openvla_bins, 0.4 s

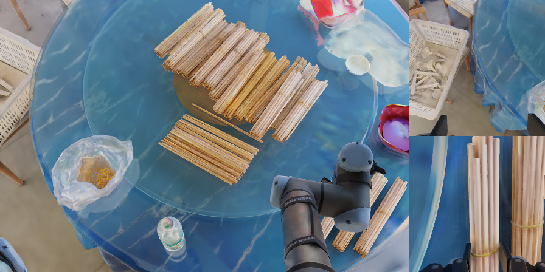R 393 198 1238, 15 49 86, 78 47 -41, 35. L -625 -54 926, 7 -8 99, 98 18 -5, 88. Camera 1223, 0 -42 -91

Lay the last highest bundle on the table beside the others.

128 128 128 128 128 128 0 128 128 128 128 128 128 255
